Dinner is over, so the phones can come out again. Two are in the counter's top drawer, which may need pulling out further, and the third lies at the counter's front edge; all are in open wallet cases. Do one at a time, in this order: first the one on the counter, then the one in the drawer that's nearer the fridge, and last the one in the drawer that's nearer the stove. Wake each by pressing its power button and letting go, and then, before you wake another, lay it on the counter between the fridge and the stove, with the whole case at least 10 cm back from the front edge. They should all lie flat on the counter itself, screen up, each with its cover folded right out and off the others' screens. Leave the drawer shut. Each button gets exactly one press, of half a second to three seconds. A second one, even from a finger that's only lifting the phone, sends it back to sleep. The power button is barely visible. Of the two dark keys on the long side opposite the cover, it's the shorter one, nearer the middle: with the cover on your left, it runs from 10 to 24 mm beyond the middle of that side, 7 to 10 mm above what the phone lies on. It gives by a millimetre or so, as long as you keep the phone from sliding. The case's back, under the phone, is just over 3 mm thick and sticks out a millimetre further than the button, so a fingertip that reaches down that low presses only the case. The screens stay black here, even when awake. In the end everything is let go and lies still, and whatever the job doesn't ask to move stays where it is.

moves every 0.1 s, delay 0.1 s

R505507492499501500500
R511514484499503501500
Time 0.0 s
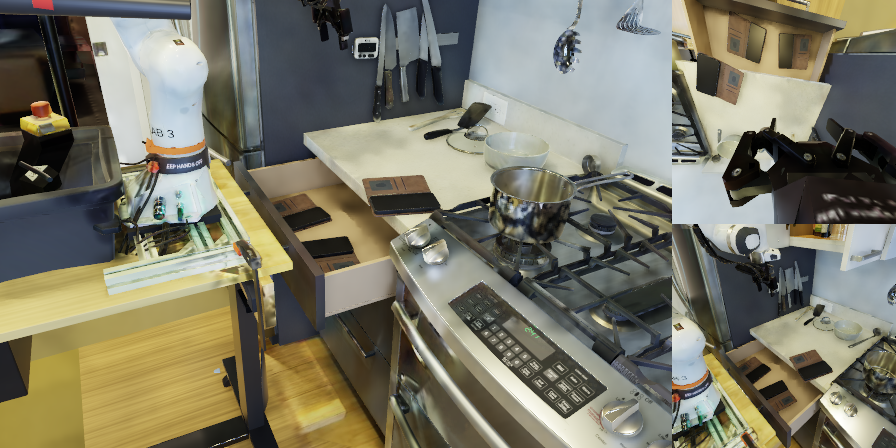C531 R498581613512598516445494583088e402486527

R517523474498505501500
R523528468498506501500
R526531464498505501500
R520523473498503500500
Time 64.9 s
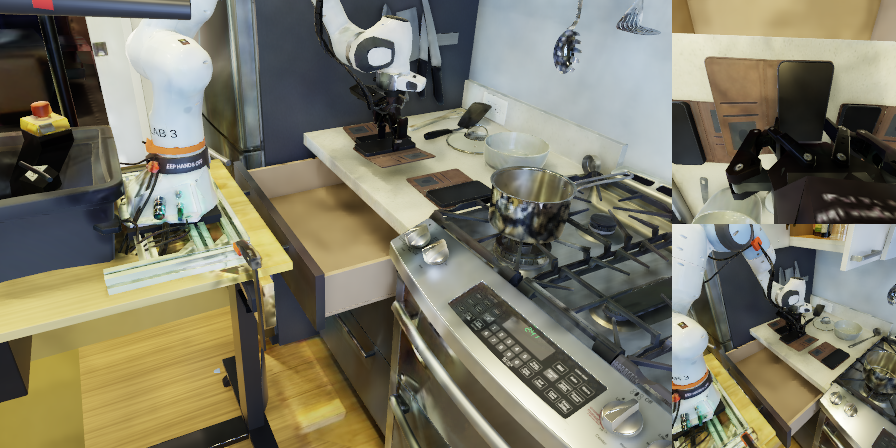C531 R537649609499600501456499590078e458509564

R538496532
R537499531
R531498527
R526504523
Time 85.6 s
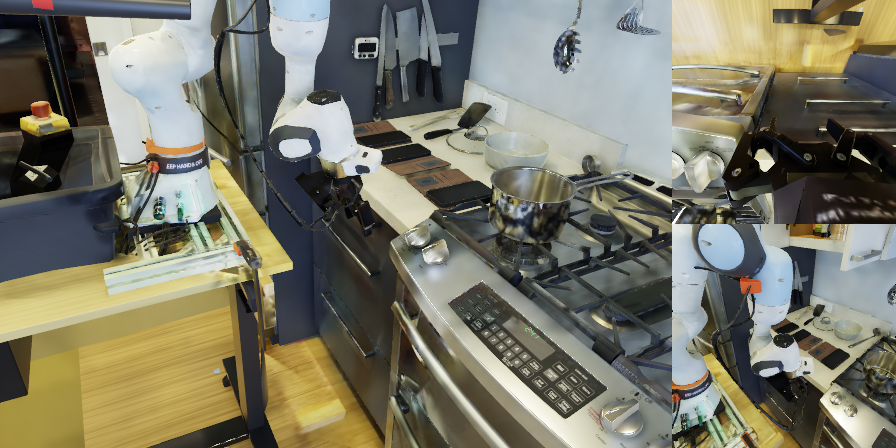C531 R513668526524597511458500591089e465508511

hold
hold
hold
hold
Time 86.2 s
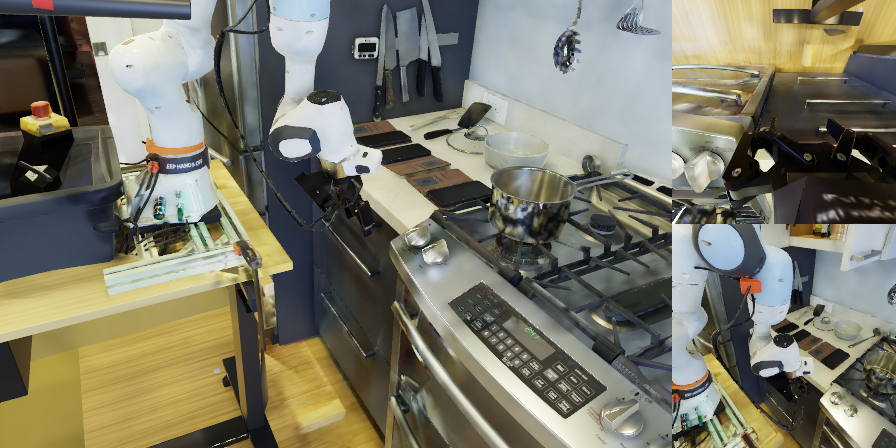C531 R513668526524597511458500591089e465508511

done
